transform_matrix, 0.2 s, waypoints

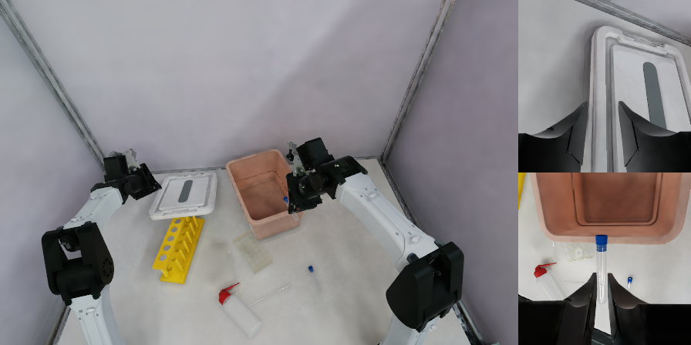R 379 -122 211, 43 35 -83, 27 -93 -24, 12. L 583 346 108, 76 -9 -64, 17 -92 34, 35. Camera -76 -19 853, 68 -2 -73, -6 -100 -3
right matrix: 0.859 0.270 0.435 0.379 0.118 -0.931 0.345 -0.122 0.498 -0.245 -0.832 0.211; gripper: 0.012
left matrix: 0.623 0.175 0.763 0.583 0.375 -0.922 -0.094 0.346 0.687 0.345 -0.640 0.108; gripper: 0.035

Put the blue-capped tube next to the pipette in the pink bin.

right matrix: 0.849 0.190 0.493 0.460 -0.028 -0.915 0.402 -0.084 0.527 -0.355 -0.772 0.218; gripper: 0.000
left matrix: 0.623 0.173 0.763 0.583 0.375 -0.922 -0.096 0.346 0.687 0.346 -0.639 0.108
